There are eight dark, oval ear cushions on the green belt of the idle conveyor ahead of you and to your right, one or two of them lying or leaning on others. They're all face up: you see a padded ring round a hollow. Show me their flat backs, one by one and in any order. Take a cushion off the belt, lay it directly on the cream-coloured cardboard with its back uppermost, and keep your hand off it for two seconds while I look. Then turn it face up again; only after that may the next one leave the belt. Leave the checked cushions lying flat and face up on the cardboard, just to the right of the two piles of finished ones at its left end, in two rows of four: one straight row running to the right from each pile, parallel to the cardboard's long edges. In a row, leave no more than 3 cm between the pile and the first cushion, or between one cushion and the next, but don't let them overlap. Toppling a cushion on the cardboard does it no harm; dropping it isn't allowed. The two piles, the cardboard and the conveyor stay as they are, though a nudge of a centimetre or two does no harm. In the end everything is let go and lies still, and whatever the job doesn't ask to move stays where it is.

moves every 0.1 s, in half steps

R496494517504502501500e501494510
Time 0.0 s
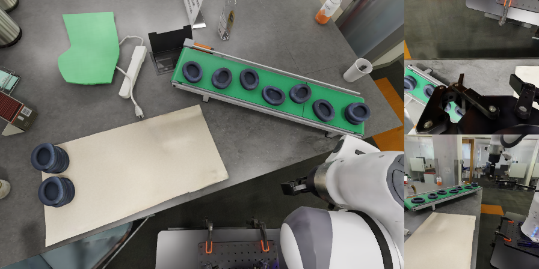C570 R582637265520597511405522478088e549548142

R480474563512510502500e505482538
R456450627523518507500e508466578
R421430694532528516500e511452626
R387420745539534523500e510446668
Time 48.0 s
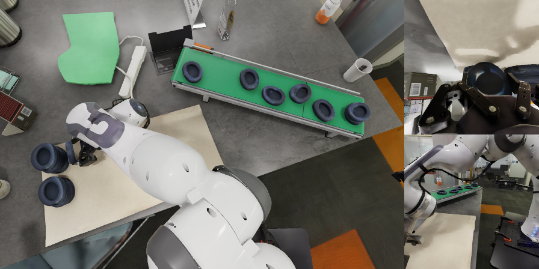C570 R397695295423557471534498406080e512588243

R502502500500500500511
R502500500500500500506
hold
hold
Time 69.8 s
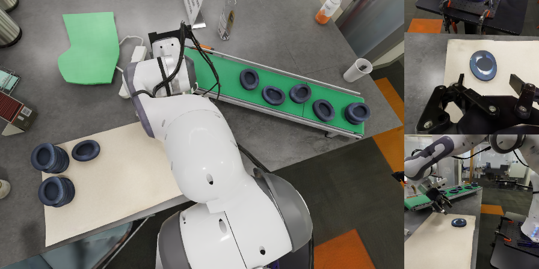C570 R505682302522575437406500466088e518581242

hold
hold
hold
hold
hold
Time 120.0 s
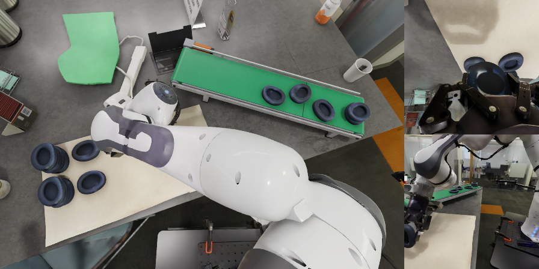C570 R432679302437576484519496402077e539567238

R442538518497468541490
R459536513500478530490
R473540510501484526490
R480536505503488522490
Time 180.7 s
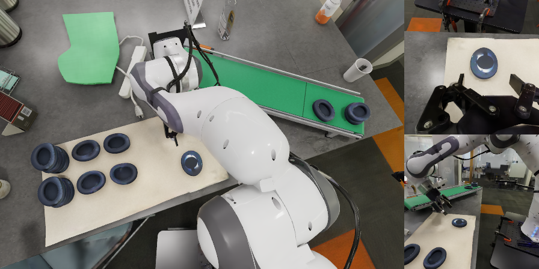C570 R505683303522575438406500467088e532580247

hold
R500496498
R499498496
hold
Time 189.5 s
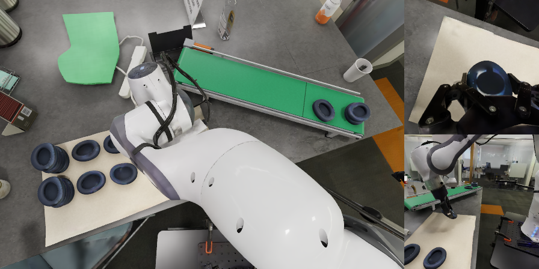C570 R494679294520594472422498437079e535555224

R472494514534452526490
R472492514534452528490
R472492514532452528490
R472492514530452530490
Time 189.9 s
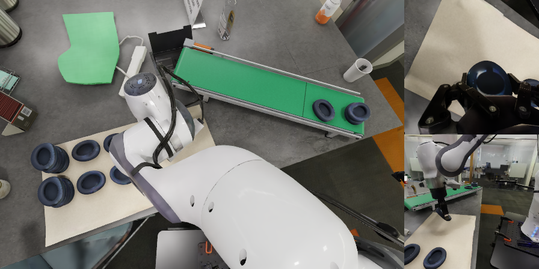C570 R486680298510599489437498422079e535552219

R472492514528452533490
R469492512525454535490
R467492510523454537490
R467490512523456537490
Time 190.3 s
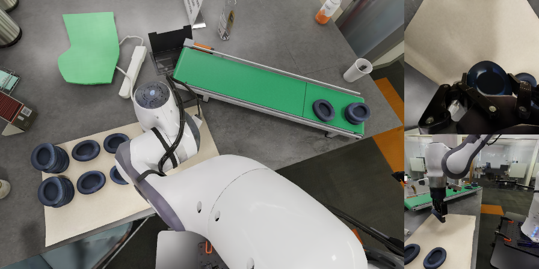C570 R479680302493600500456497410079e537551217

R465490513521456538490
R467490512519456538490
R466492515519456538490
R464496519517456538490
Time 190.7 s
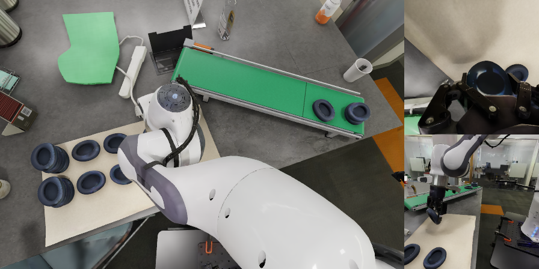C570 R472678304473596502476496403079e540551219

R463500523515458538490
R461504527513458539490
R458502532511458539490
R454502536509458541490
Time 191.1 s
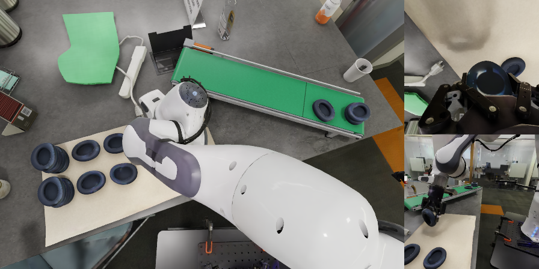C570 R465678307455589499496496400079e545554225

R452504535505458542490
R450502533504458542490
R450506531500458542490
R450508531498460543490
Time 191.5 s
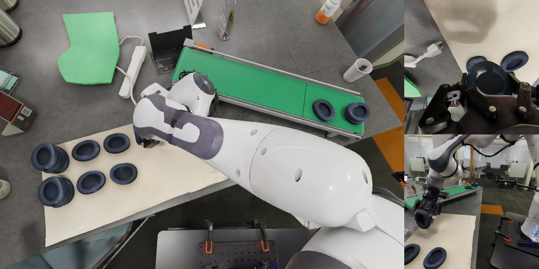C570 R458678310440579487517497401079e552563235

R453528526496466543490
R456548522496470543490
R468562514497480535490
R475564509498486529490
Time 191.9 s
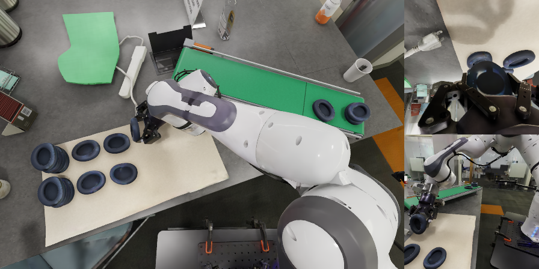C570 R453684313429567476529497404079e557575246

R480556505499490522490
R486538502500492516490
R490526499502494512490
R494520497503496510490
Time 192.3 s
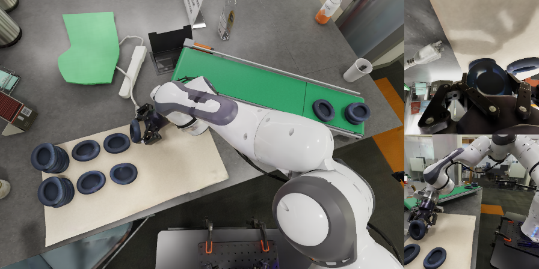C570 R451690314425560474531497405079e559585251

R497520494505496507490
R499520494505496505490
R499522494505496505490
R497522494505496505490
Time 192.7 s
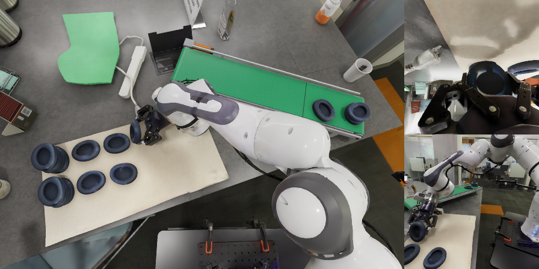C570 R451693314423558473531497405079e560587252

R497522494505496505490
R499516494504496503490
R499510494504496503490
R501506494506496501490
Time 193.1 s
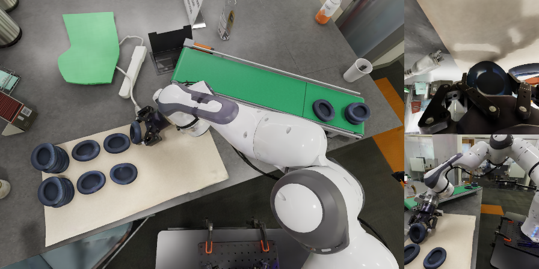C570 R451694314422557473531497405079e560590253

R501504494506496501490
R503504492506496501490
R503504492
R503504492
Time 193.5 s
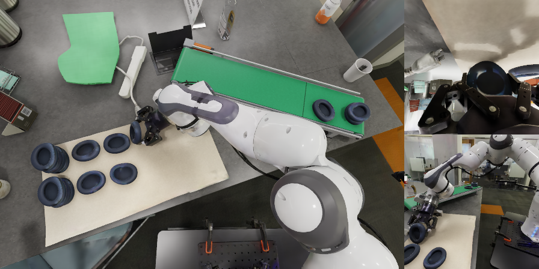C570 R451694314422556473532499405079e560590253

R503504492
R503504494
R501502494
R501502496
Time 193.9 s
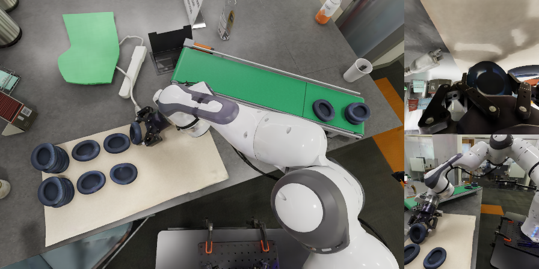C570 R451695314422556473533500406079e561590253

R501502496
hold
R502502500500500498514
R502502500500500498509
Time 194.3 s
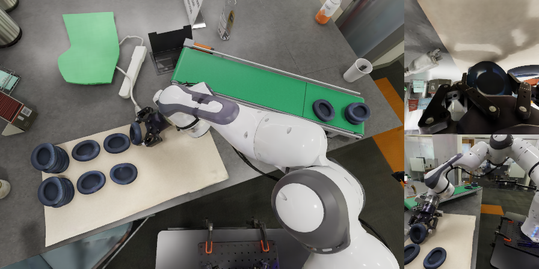C570 R451695313422556473533499405081e561590253

R502502500500500498509
R502502500500500498505
R503498504
R503498506
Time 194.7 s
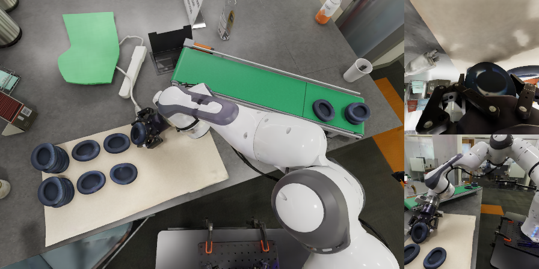C570 R451695313422556472533499406088e561590253

R503498506
R503498506
R501498504
hold
hold
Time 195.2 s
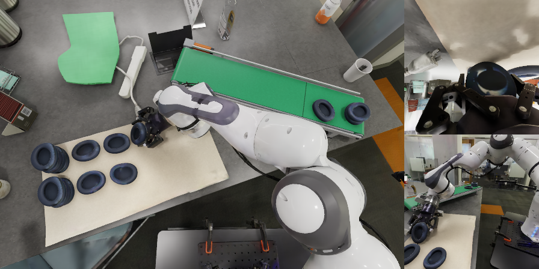C570 R451695313422557473533499405088e561589253

R517482508
R536466513
R555434519504500487500
R565410518505498477500
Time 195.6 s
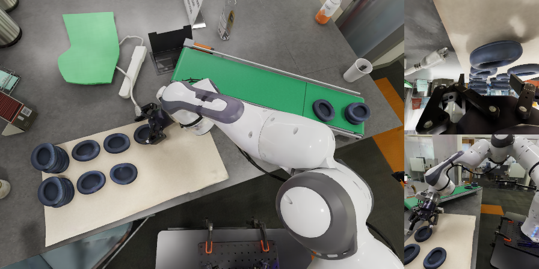C570 R455690317423558475531501405088e561585251

R560398508509498462500
R554398495512496450500
R547406486513496444500
R542414482514496440500
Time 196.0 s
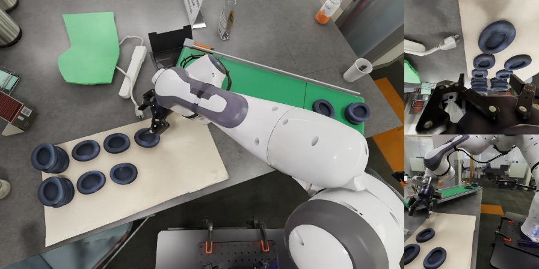C570 R461674321436574480531502405088e557571242

R538430483513498446500
R538444485510498454500
R532472486504498469500
R528496486499498480500
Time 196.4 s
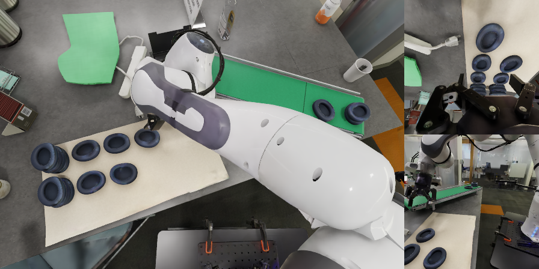C570 R464664320451586486532502405088e550561233

R523514489496500488500
R519520489495500493500
R513520488495498493500
R509516489497498494500
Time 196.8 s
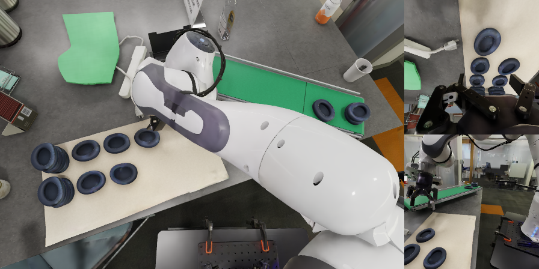C570 R466665320454587486532501405088e550560232

R505512491
R501508494
R498504498
hold
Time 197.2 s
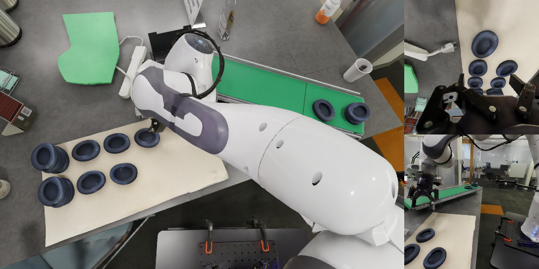C570 R467666319455588485532500405088e550560232

R496500501
R496498503
R496498503
R496498503
R496500503
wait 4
R499498504
hold
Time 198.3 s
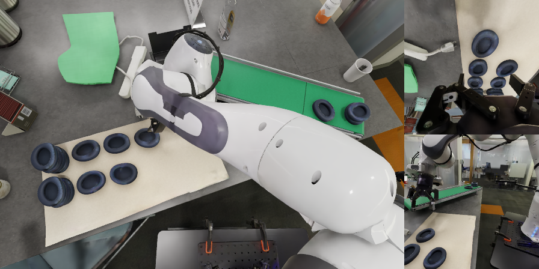C570 R466666319455588485532500405088e550560233

hold
hold
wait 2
R501510494501504494496
R500522488502510488500
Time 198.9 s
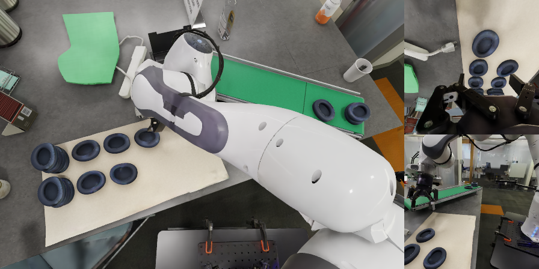C570 R466666319456588485532499405085e549560233

R497538480505516479488
R494554473509522473492
R496564468511526464484
R499566464513530460491
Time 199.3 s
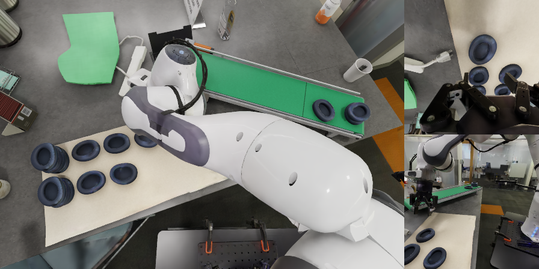C570 R465674316466593489522496403069e545560233

R503562463515530460484
R508552467513530462492
R513532476512524472493
R514524482511520476492
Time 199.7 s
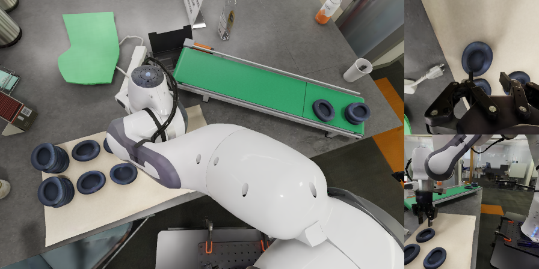C570 R463684311483598494509496401056e537561232

R516518486511518478492
R517516488510516481494
R512514486508514483500
R510508487507510489500
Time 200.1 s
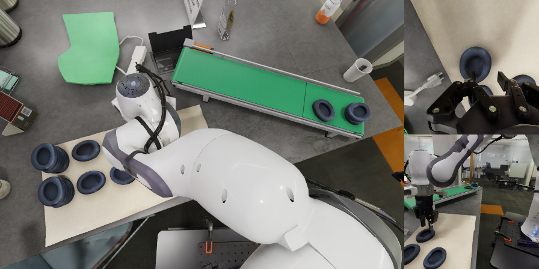C570 R464687309492600497502497400048e534561231

R509508489505508489495
R511508489505508489495
R510512487504508487500
R508514485502508488500
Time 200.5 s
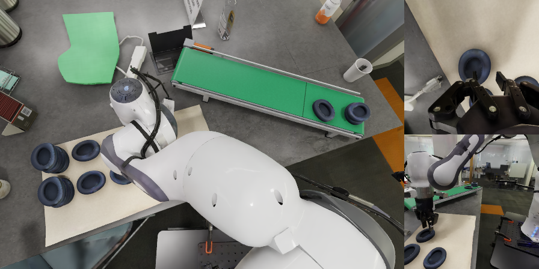C570 R464689308496600499498499400043e532561231

R506510487501506490500
R507506491501504494500
R507502495
R508500499
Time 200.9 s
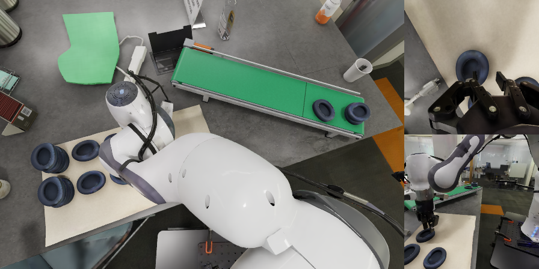C570 R464690307498600499496499400043e531562231

R506498499
R506498497
R504498497
R501496496
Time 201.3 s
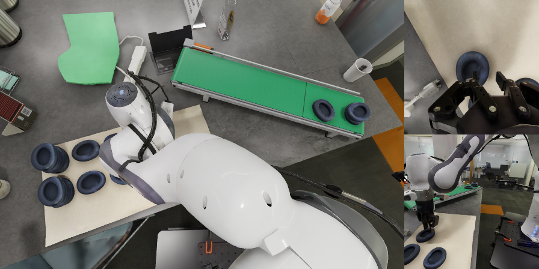C570 R465691307499600499495499400043e530562231

R502494498
R502494498
R504494499
R504494499
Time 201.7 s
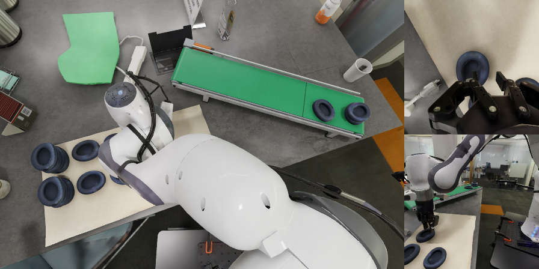C570 R465690307500600499495499400043e530561230

R504496497
R503498496
R501500494
R501502496
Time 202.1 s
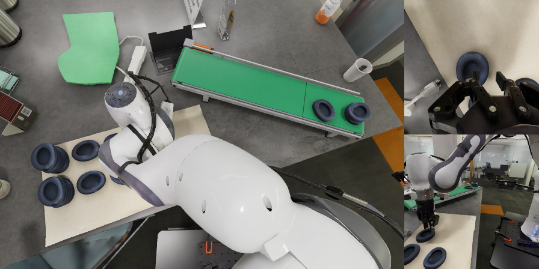C570 R465690307500600500495500400043e530561230

hold
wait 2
R496518503
R494532503
R492544503
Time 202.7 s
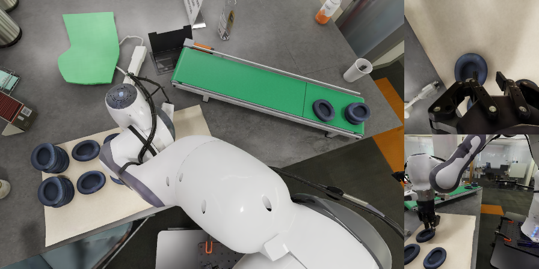C570 R466691306500600499495499400043e530561230

R489544506
R487546508
R485542510
R485538512
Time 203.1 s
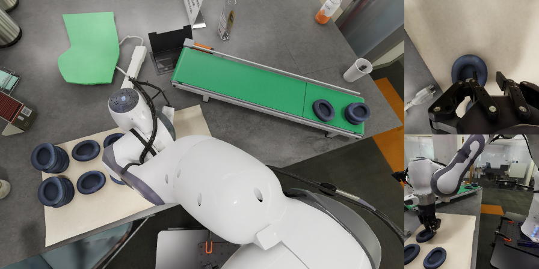C570 R465696305500600498495498400043e529563231

R485536512
R486534514
R484534514
R484532516
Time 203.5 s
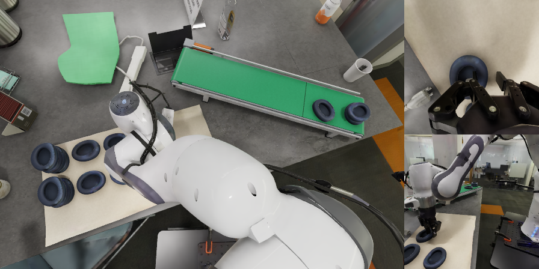C570 R465698305500600498495498400043e528564233

R486526516
R486520516
R486516518
R486514518
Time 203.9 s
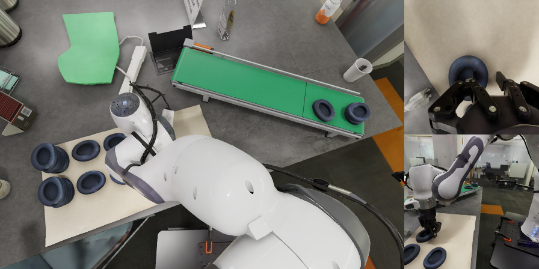C570 R465700305500600499495499400043e528565233

R486514518
R488514516
R489512511
R493508507
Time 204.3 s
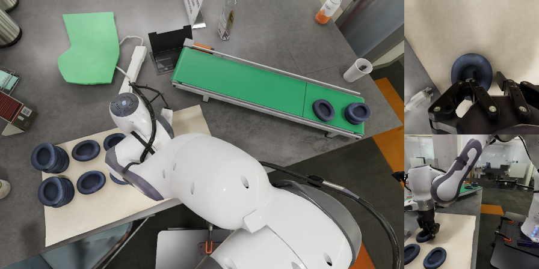C570 R464701307500600499495499400043e527566235

R496502503
hold
R502496500
R502496498
R504496497
R504498497
R504498497
R504498497
R504498497
R504498497
R503498496
R503498496
R503496496
R503498496
R503498496
R503498496
R502496498
